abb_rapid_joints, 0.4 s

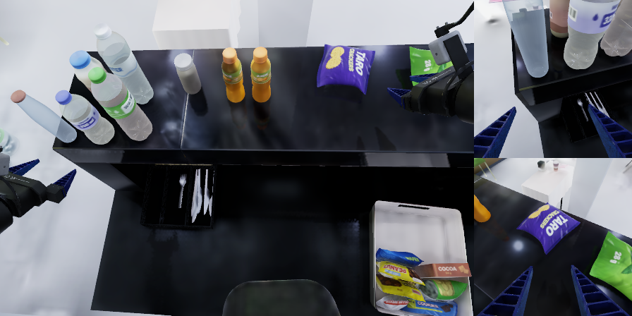R joints 12 -134 -31 -77 32 -54 66, 525 -325 527, 71 34 -62, 43 -90 0, 56. L joints 23 87 57 -93 112 65 113, 431 476 444, 80 -27 -53, -32 -95 -1, 103. Camera 141 -10 1099, 39 7 -92, -4 -100 -9
T_ROB_R: MoveAbsJ [11.8,-133.6,-30.7,-77.2,32.1,-54.1,66.2], vmax, fine, tool0;
T_ROB_R: g_MoveTo 55.9;
T_ROB_L: MoveAbsJ [22.6,87.0,57.5,-93.1,112.1,64.6,113.1], vmax, fine, tool0;
T_ROB_L: g_MoveTo 103.4;

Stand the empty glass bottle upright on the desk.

T_ROB_R: g_MoveTo 56.3;
T_ROB_L: MoveAbsJ [11.1,98.8,57.5,-75.8,114.3,71.4,111.6], vmax, fine, tool0;
